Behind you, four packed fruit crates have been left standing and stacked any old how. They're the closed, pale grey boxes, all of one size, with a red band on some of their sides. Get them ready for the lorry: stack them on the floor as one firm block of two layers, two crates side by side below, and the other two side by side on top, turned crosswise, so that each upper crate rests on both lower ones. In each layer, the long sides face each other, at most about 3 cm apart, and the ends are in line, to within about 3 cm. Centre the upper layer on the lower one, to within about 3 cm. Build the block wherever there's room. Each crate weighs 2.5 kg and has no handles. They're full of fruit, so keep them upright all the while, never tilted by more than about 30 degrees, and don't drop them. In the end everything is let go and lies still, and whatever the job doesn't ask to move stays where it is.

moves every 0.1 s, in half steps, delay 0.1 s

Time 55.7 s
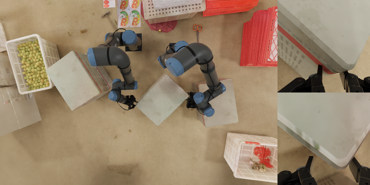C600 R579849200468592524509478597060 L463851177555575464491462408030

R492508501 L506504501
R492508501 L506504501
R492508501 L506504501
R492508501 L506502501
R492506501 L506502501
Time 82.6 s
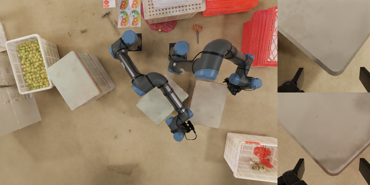C600 R664855223481597486439499579087 L583856138539591512551490415088

R496500496 L504498504
R498500496500500500491 L504498504500500500491
R500498498500500500491 L502496500500500500491
R500498498500500500486 L500494500500500500486
R500500500500500500493 L500496498500500500494
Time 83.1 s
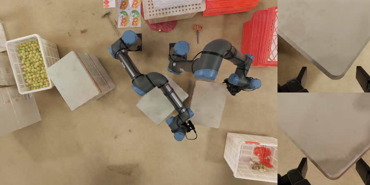C600 R663855223481597486439499579078 L584855139539591512551490415079

R502498500500500500490 L500500500500500500491
R502498500500500500495 L500498500500500500495
R500498500500500500493 L500498500500500500492
hold
R500500500500500500493 L500498500500500500493
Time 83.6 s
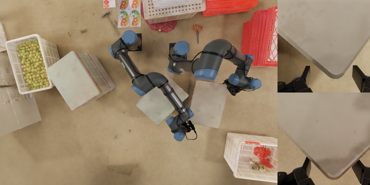C600 R663854223481597486439499579066 L583855139538592513551490415066

L496494500
R500500500500500500493 L500494498500500500494
L498496500
R500498500500500500494 L500494500500500500494
hold
